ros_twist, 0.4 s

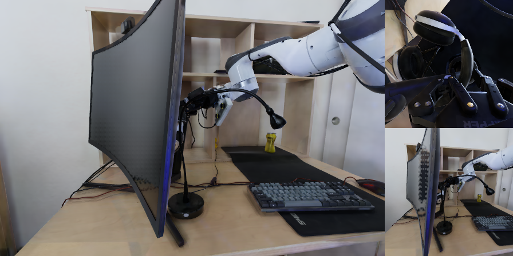R 670 357 319, -37 90 -24, -70 -9 71, 41. Camera 9 417 348, 97 -16 -16, -16 -99 0

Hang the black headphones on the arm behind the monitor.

twist: {linear: {x: -0.001, y: 0.001, z: 0.000}, angular: {x: 0.00, y: 0.00, z: 0.00}}
gripper: {position: 0.042}
